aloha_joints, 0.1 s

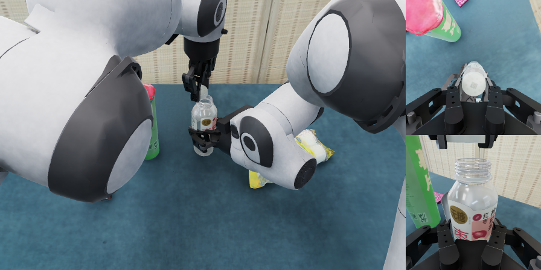R joints -6 33 13 -125 142 133 144, 636 -78 83, 75 57 -34, 60 -80 0, 55. L joints -45 36 24 -85 -15 118 -126, 636 -67 203, 2 1 -100, 88 -47 1, 38. Camera -39 -33 765, 68 -5 -73, -4 -100 3
[-0.792, 0.624, 0.420, -1.475, -0.256, 2.055, -2.198, 0.44, -0.098, 0.570, 0.230, -2.176, 2.484, 2.328, 2.513, 0.65]

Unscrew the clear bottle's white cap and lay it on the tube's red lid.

[-0.802, 0.634, 0.429, -1.436, -0.278, 2.007, -2.200, 0.01, -0.097, 0.568, 0.234, -2.178, 2.484, 2.327, 2.512, 0.18]
